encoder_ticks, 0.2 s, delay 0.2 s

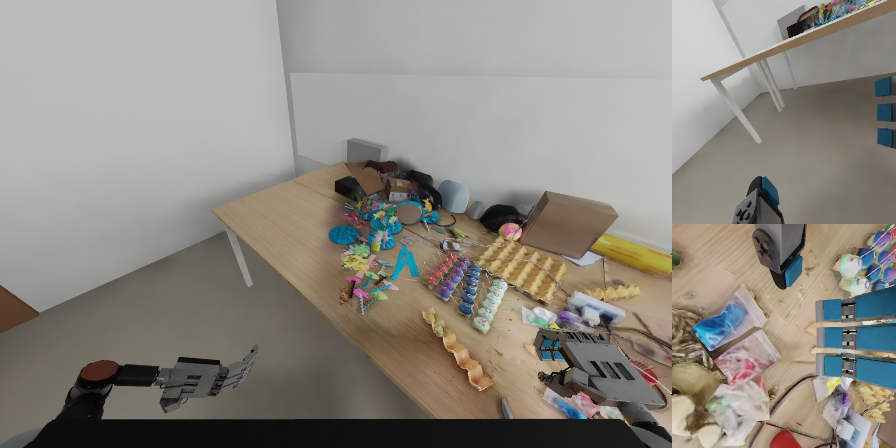R joints 82 -27 25 92 -88 -77 -36, 374 -578 64, 11 -7 -99, -76 64 -13, 33, tips -99 -64 137, -97 -109 134, -73 -127 131, -46 -142 128. L joints -80 -76 -121 74 -68 -101 8, 457 433 -93, 88 28 -37, 28 -96 -5, 144, tips -104 36 147, -157 205 127, -127 221 126, -95 235 127. Torso joints 505. Base. Camera 123 1 729, 81 0 -58, 0 -100 0
2977,1739,2335,3091,1051,1176,1634,33,-99,-64,137,-97,-109,134,-73,-127,131,-46,-142,128,1139,1183,668,2888,1275,904,2140,144,-104,36,147,-157,205,127,-127,221,126,-95,235,127,505,0,0,2048

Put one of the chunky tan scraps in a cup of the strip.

2991,1835,2309,3098,1064,1237,1694,34,-100,-64,137,-97,-109,134,-72,-126,131,-46,-141,128,1139,1183,668,2888,1275,904,2140,144,-104,36,147,-157,205,127,-127,221,126,-95,235,127,505,0,0,2048
